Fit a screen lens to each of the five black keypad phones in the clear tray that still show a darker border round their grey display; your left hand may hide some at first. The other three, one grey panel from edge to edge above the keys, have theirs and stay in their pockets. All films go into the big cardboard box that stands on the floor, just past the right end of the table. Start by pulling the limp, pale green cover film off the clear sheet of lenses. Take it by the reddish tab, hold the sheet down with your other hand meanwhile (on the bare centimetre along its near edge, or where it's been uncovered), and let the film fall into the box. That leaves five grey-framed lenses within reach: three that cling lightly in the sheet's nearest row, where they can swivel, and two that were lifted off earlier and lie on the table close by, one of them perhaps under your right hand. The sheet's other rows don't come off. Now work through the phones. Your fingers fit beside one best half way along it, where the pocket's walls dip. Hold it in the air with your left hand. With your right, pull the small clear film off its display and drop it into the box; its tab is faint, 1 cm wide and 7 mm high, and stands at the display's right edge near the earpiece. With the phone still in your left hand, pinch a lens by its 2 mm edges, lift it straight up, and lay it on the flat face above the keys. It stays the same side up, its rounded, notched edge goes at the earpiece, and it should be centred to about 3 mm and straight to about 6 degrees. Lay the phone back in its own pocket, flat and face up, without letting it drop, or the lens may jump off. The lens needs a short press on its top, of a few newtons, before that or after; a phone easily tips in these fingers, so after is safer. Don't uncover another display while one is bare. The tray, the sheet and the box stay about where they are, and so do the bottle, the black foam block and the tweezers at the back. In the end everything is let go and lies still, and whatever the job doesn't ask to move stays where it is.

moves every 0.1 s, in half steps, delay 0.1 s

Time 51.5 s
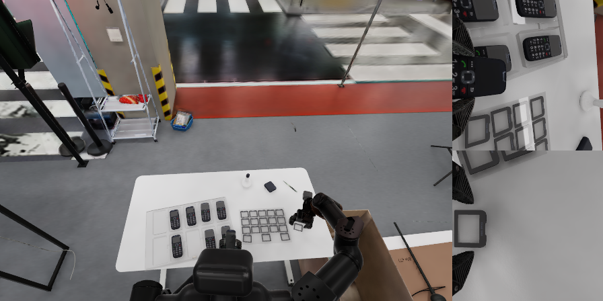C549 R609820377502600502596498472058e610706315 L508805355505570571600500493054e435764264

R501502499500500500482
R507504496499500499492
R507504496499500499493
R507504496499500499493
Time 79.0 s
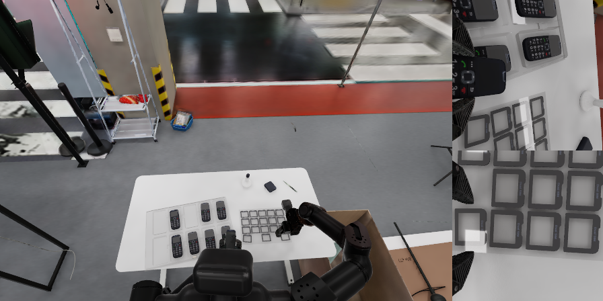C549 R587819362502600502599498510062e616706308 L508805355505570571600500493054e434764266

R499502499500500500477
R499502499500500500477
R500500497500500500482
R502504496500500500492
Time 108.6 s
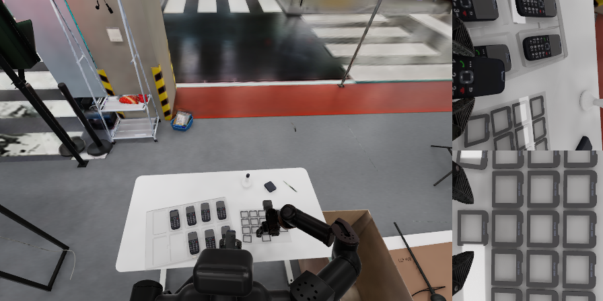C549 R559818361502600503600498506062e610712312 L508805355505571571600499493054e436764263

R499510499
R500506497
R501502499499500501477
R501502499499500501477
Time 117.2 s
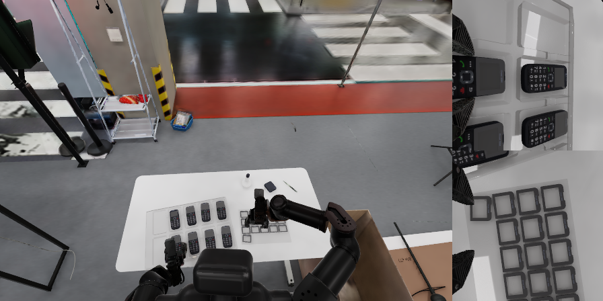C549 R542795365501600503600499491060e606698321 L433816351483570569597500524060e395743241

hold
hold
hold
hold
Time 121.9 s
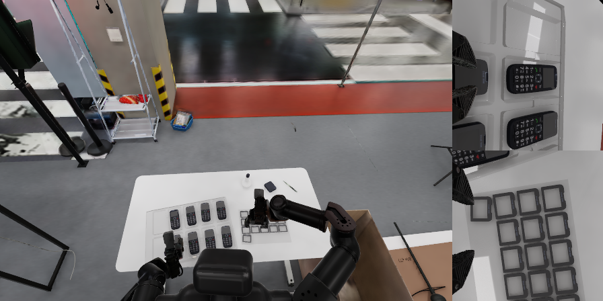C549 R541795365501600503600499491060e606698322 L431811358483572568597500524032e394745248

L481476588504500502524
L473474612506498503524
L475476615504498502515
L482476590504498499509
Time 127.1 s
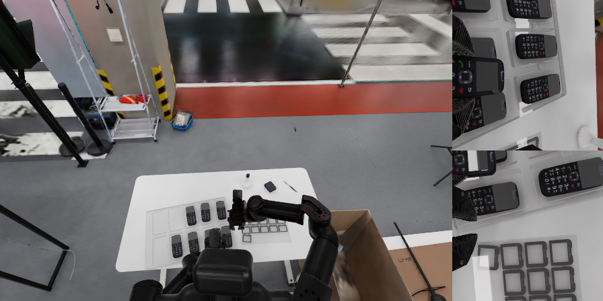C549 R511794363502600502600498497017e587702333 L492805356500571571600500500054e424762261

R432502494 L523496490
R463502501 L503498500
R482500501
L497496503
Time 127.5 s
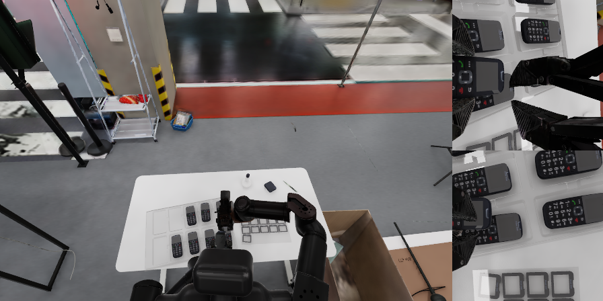C549 R501795363502600502600498499017e578703337 L496805354501571570600500499054e426763260

L497496503
L496496504
L498496504
L498496504
L499496501
hold
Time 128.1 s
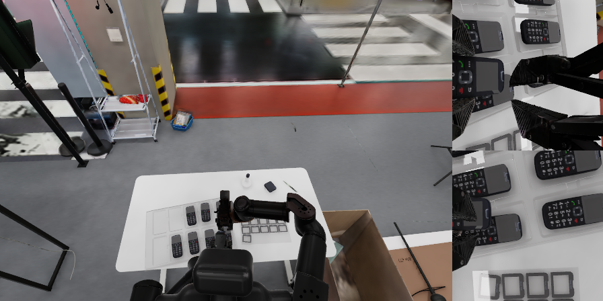C549 R501795363502600502600498499017e578704337 L496805354501571571600500499054e426763260

hold
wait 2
R500510497500498500500
R500518494499496501500
R502528490
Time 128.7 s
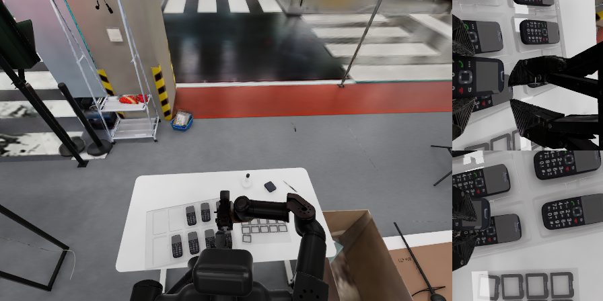C549 R501796362501600502600499500017e577704337 L496805354501571571600500499054e426763260

R503534492497498500500
R502528493
R502520496
R501510499
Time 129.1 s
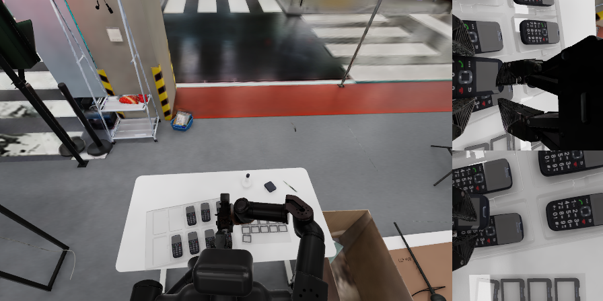C549 R501801361501600501600499500017e577706336 L496805354501571571600500499054e426763260

R500506497
R500502500500498500482
R499502499500498500482
R500502500500500500489
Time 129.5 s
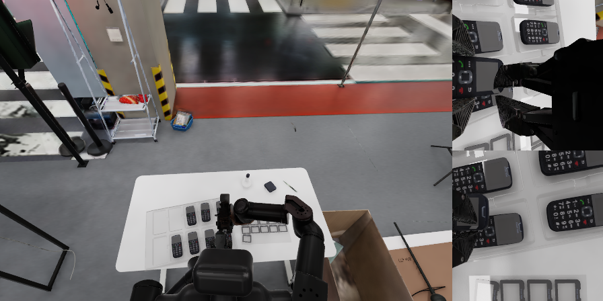C549 R501802361501600500600499501004e576707336 L495805354501571571600500499054e426763260

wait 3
R500496500
R500490500
R499476501
R497464503
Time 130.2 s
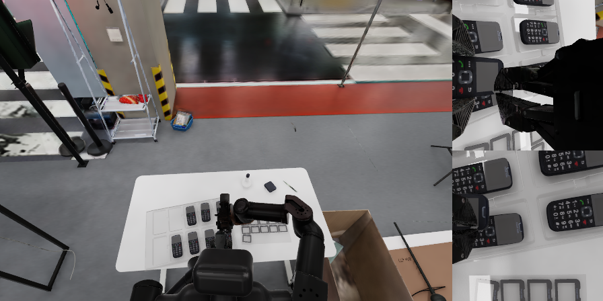C549 R501800361501600500600499501004e577706336 L496804354501571571600500499054e426763260

R507466505
R518472505
R559484500503502497497
R591492495506502495497
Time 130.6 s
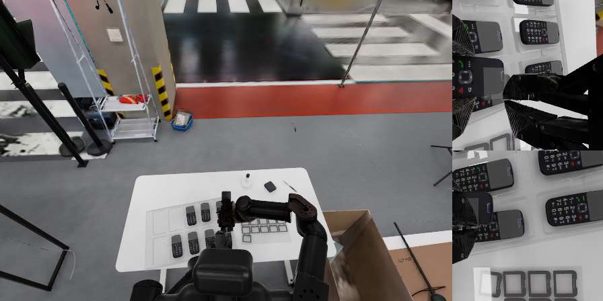C549 R506795361502600501600498500004e583703334 L496804354501571571600500499054e426763260

R621500492506504492497
R631502489505504493497
R638504488505506493497
R635502487506506492497
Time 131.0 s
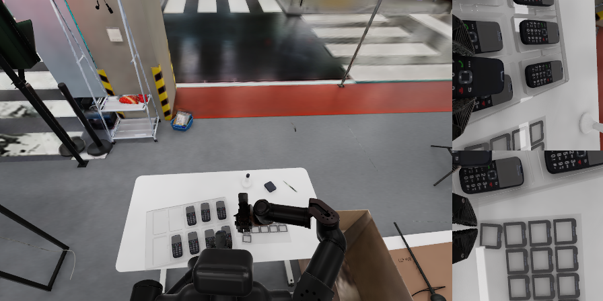C549 R533796360508600505600492496004e600700325 L496804354501571571600500499054e426763260

R634502486506504492497
R634502489506504492497
R636502489505506490497
R635502487505506493497
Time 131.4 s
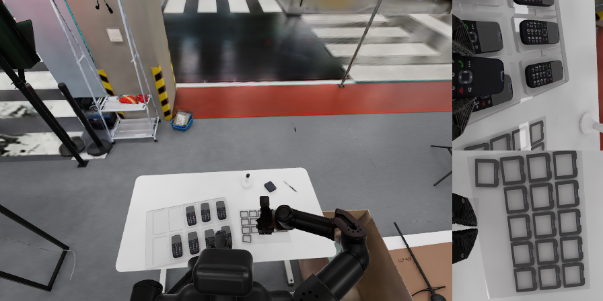C549 R562797358515598509599486493004e615697311 L496805354501571571600500499054e426763260

R635504490505506493497
R636502489506506492497
R638502490506506492497
R639502489506508492497
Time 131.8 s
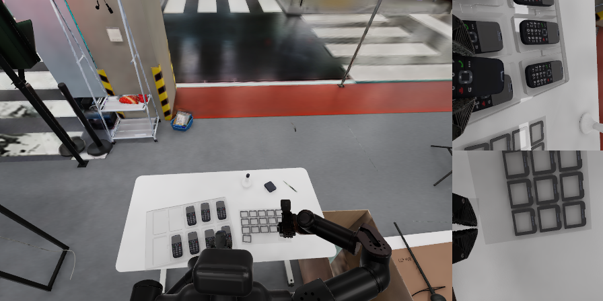C549 R590799356521597513598481489004e625694296 L496805354501571571600500499054e426763260

R638502490506508492497
R638504490506508492497
R638502490505508490497
R639502489505506490497
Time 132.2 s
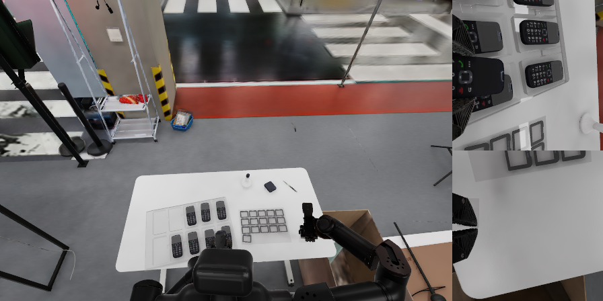C549 R619800354528595516595475484004e629692283 L496805354501571571600500499054e426763260

R638502490506506492497
R639502489506508492497
R639502489506508492497
R638502488506508492497
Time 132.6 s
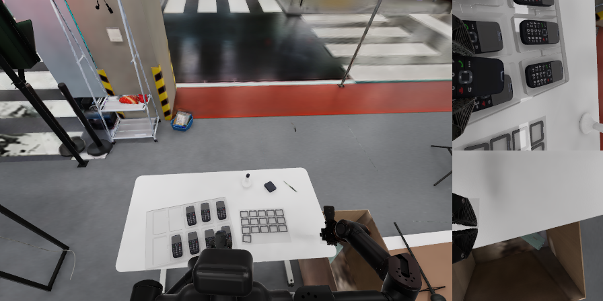C549 R647801353534592519593470480004e631691277 L496805354501571571600500499054e426763260

R641504485505508490497
R641504485505508490497
R632504487506508492497
R622504488505506493497
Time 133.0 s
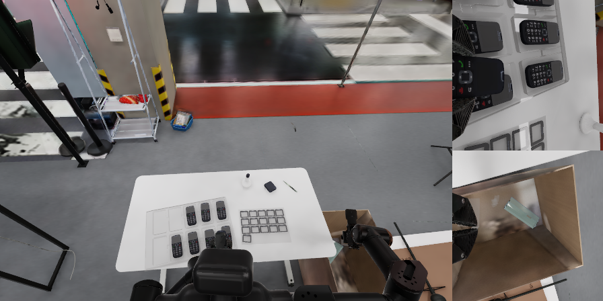C549 R675802350540589522590466474003e631692276 L496805354501571571600500499054e426763260

R590502491503504494514
R561500493502504496506
R527502497500502497514
R508500500500502497511
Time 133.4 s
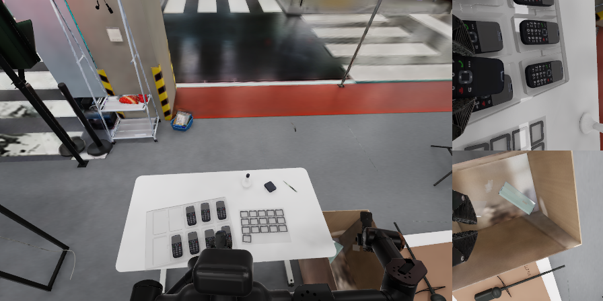C549 R689802349544587522589463472011e630693278 L496805354501571571600500499054e426763260

R499500501500500500508
hold
hold
hold
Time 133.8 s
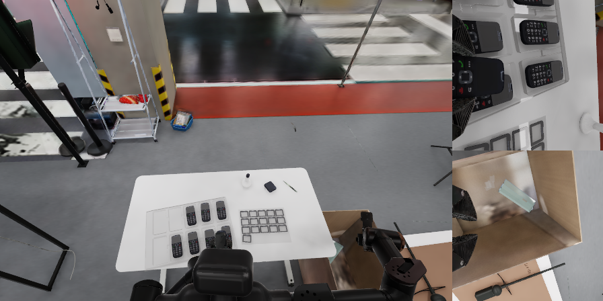C549 R689802349544587522588463472018e630693278 L496805354501571571600500499054e426763260

hold
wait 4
R483500502500500503510
R467502503500500503510
R429504508498498504524
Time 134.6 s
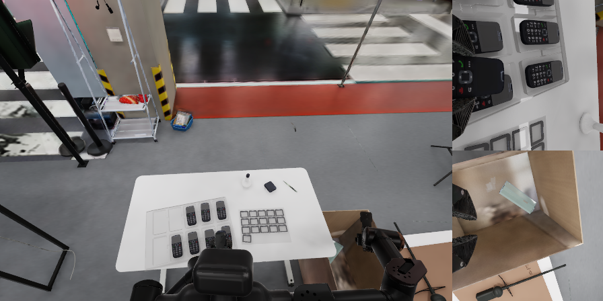C549 R686802349543588521589464472025e630692278 L496805354501571571600500499054e426763260

R396506508495496507520
R369508514494494511531
R364508514495494513523
R361508514494492511515
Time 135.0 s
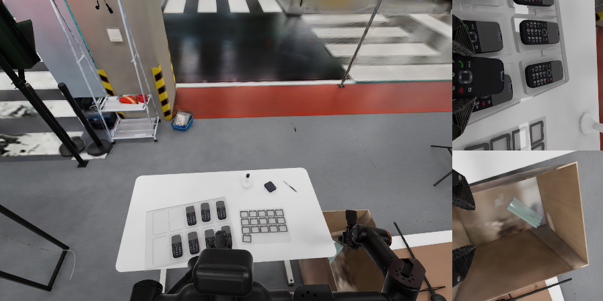C549 R662804350537591519591468475057e631692277 L496805354501571571600500499054e426763260

R359508512495492510506
R356508515495494510500
R359510512494494511500
R361512511494492511500
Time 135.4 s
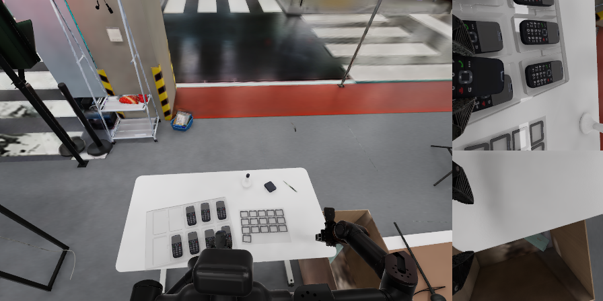C549 R633805353529594516594474479062e630693281 L495805354501571571600500499054e426763260

R362512507494494511500
R360512507494494511500
R361512508493494510500e482532546
R360512507493494510500e478540547
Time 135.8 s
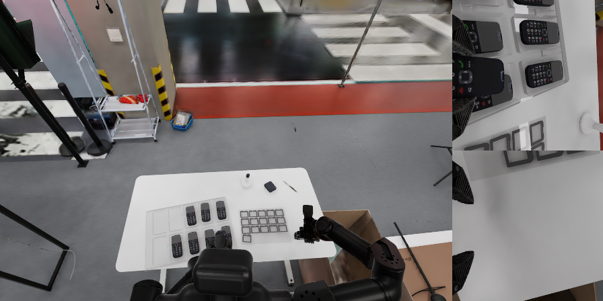C549 R605807355522597512597480483062e627696291 L495805354501571571600500499054e426763260

R357514507495494513500
R358514505494494511500
R361510508494496511500
R359510510494494511500
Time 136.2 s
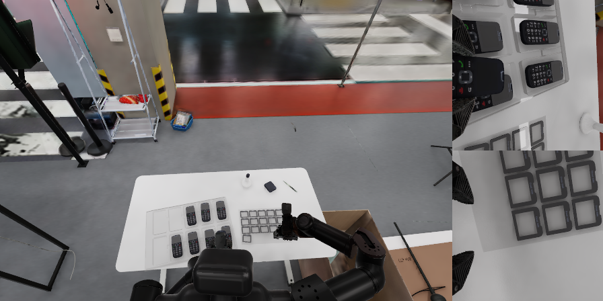C549 R576809356514599508598488487062e620703302 L495805354501571571600500499054e426763260

R362510507494494511500
R361510508494496511500e442552556
R365510510494496508500e434554552
R377512507495496510500
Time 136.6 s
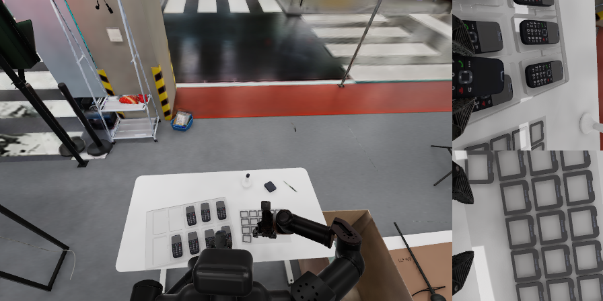C549 R547811358506600504599494491062e609711314 L495805354501571571600500499054e426763260

R395510507495496510500
R439506504
R467502503
R490502501
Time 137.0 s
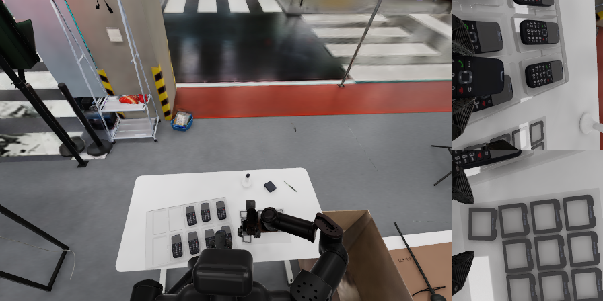C549 R533812359502600502600498493062e601716320 L495805354501571571600500499054e426763260

R494502500
hold
hold
R500510503
R500520503
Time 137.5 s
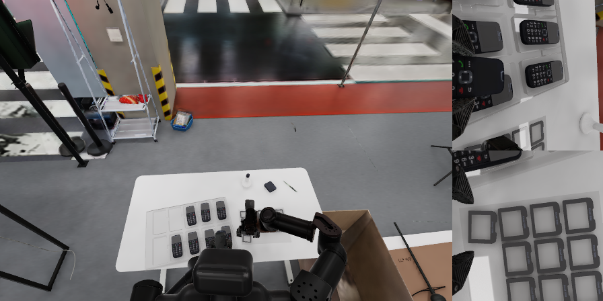C549 R532812359502600502600499493062e600717321 L495805354501571571600500499054e426763260

R501530501
R501538501
R503530500
R503522497
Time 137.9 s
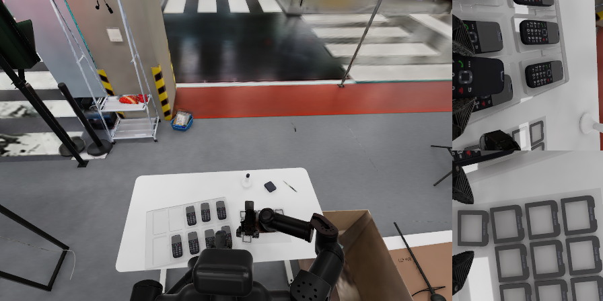C549 R532818360502600503600499492062e598718321 L495805354501571571600500499054e426763260

R501512499
R500506497
R499502499500500500478
R500502497500500500478
